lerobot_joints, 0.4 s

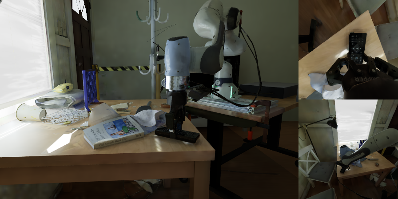R joints 25 54 -7 -80 6 133 85, 682 246 19, 0 -1 -100, 92 39 0, 55. Camera 1162 720 278, -59 -79 -19, -80 60 -1
{"j1.pos": 25.5, "j2.pos": 53.9, "j3.pos": -7.5, "j4.pos": -79.8, "j5.pos": 6.5, "j6.pos": 132.9, "j7.pos": 84.5, "grip.pos": 62}

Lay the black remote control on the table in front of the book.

{"j1.pos": 25.2, "j2.pos": 54.1, "j3.pos": -7.2, "j4.pos": -79.5, "j5.pos": 6.8, "j6.pos": 133.0, "j7.pos": 84.3, "grip.pos": 17}
